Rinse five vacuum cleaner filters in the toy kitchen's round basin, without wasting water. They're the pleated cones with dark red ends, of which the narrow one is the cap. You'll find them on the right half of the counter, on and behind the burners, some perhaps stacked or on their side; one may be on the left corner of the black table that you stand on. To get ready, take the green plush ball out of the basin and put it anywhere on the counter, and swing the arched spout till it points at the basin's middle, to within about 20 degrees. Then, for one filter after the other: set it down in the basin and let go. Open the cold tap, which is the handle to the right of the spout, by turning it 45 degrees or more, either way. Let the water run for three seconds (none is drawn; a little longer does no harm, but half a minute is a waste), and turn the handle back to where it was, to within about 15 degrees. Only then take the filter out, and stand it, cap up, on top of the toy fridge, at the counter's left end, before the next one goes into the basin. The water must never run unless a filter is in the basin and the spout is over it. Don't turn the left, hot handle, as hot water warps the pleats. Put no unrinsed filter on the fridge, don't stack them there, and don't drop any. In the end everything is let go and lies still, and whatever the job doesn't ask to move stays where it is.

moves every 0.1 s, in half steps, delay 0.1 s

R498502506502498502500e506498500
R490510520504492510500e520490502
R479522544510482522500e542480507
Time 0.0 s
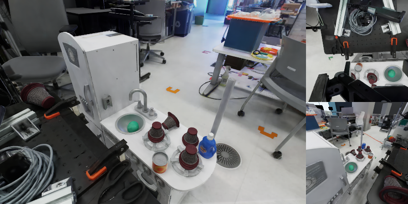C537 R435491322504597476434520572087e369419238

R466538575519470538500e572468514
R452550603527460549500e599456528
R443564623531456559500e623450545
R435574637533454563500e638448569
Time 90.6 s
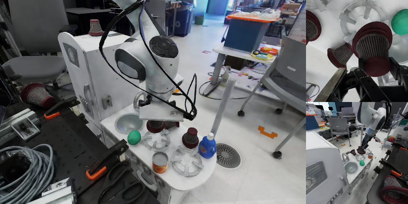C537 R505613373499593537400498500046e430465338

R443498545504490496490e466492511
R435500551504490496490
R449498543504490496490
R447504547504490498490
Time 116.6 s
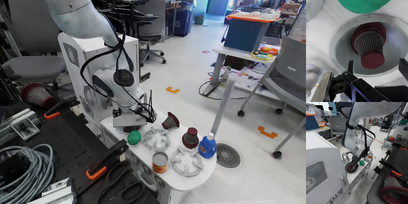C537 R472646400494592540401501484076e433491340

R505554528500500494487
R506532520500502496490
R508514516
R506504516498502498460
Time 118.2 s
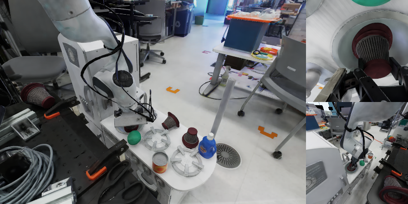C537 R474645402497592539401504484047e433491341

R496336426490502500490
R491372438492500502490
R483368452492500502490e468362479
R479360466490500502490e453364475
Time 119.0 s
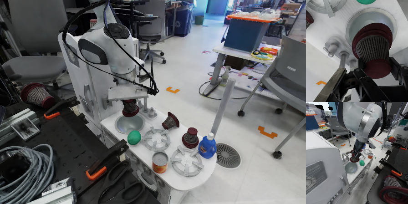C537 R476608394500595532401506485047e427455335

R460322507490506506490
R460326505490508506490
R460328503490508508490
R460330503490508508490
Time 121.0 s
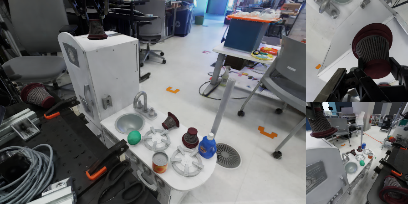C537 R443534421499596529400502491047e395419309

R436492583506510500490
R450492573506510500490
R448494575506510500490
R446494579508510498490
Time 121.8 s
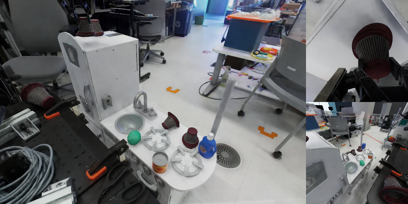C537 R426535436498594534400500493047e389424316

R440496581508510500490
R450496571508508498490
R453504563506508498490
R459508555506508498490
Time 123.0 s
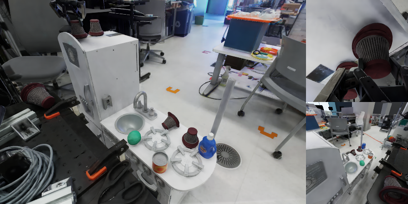C537 R412541448497593538400499496047e382432323

R483504528504506498490
R483500526504506498490
R485496524504506498490
R487492524
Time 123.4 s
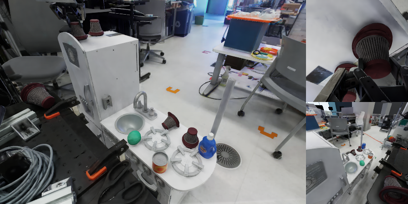C537 R411543449498593538400500496047e381433324

R489490524
R489490524
R488490522
R490492518
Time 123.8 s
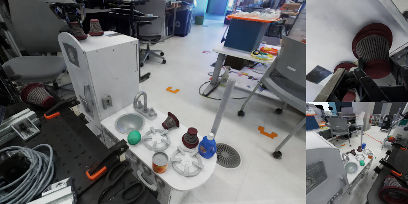C537 R410542450498592538400500497047e381434324

R494496512
R500498506
R506500502
R508500498
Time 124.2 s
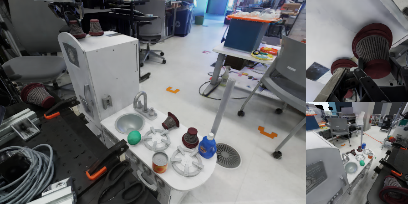C537 R408542452499592539400500498047e380435325

R506500498
R502498496
hold
R498498496
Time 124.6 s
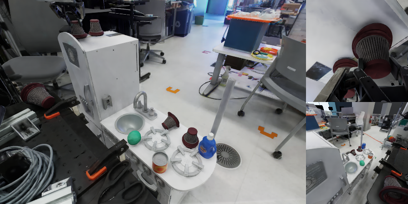C537 R409542452500592540400500499047e380435325

R498498496
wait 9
R498506496
R498514496
R498514496
R498516498
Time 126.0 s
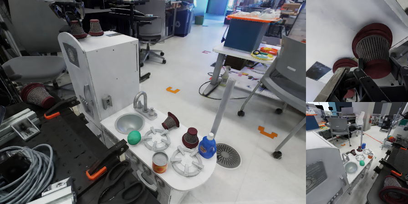C537 R409542452500592539400501498047e380435325

R498514500500498502531
R498512500500498502531
R498512500500498502531
R498512500500498502523
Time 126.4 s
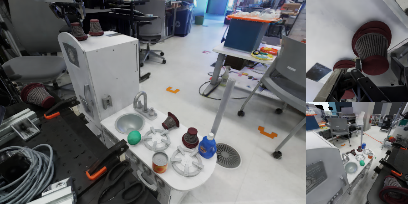C537 R409542452500592539400501498059e380435325

R498512500500498502514
R498510500500498502505
R500510502
R502506502
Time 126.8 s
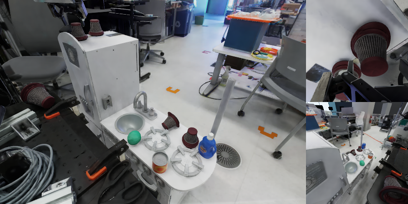C537 R409543452499592539400500498078e380435325

R502504502
hold
hold
hold
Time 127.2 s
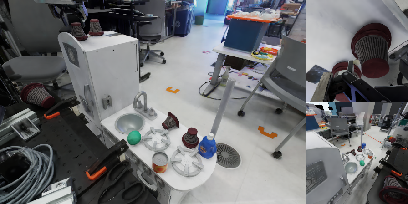C537 R409543452499592539400500498078e380435325

hold
R500478496502506500500
R502454486504510500500
R503424472506516500500
R505400456508522502500
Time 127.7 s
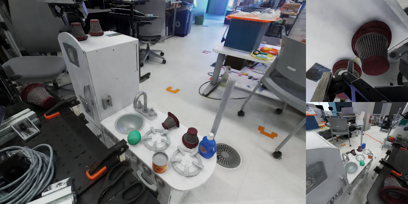C537 R410541452499592540400500499078e380434324

R525414435508524504500
R544440421506524504500
R558466415504524504500
R570486414504522504500
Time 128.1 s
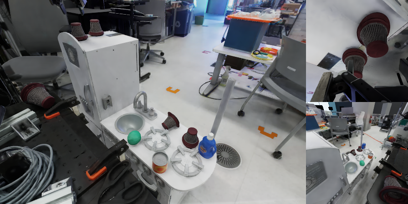C537 R414530448503589546400499508078e380427317

R570496418504522504500
R570500422506522504500
R551498439504516504500
R553496441506516504500
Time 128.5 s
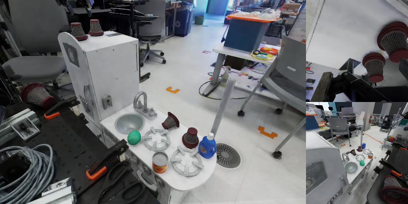C537 R426530438507588547402498518078e384423312

R559494441506514506500
R569496436508516506500
R555494447506512506500
R555494447506512504500
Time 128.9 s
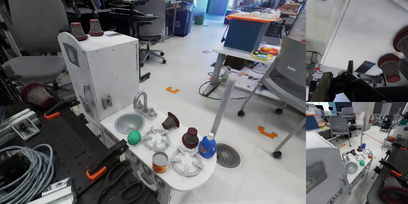C537 R436531431511586549404497527078e387420310

R555496447508512504500
R561498443508514506500
R547498451506510506500
R551500451506510504500
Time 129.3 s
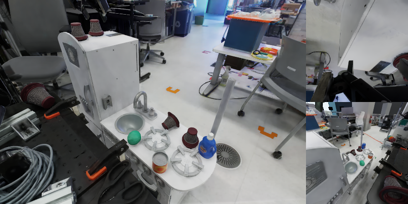C537 R446532424514585551406495534078e392419308

R553502451508512504500
R563508447508514504500
R549504455506510504500
R551508457506510504500
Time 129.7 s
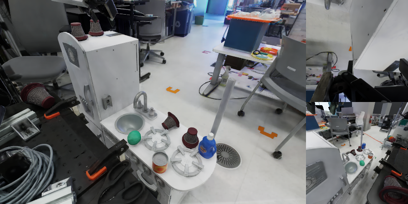C537 R455534418517584552409493540078e396418307

R553510457506510502500
R561516453506512502500e522500502
R549512463504510502500
R553518465504510500487
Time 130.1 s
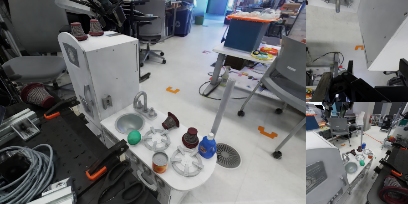C537 R464537411519583553411491546078e400418308

R557528467502510500487
R567538463502512500490
R557532477502510500500
R560536483502510500500
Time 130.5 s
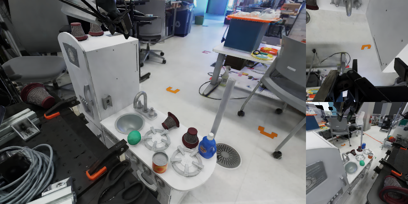C537 R472541403522582552415491551065e402419309

R560542487502510502500
R564550485502510502500
R554542493502506502500
R558546493502506500500
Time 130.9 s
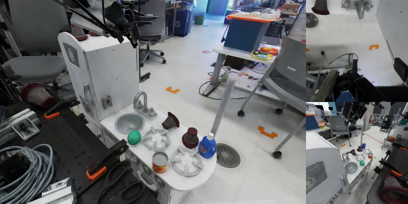C537 R480548398526583550418491557065e404422313

R562550493502508500500
R568558488502510500500
R558546495502506500500
R562550495502506500500
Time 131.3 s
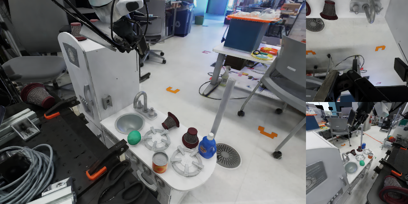C537 R487556393528583548421491561065e406426319

R564552493502506498500
R570558490502508498500
R560546495502506498500
R562550495500506498500
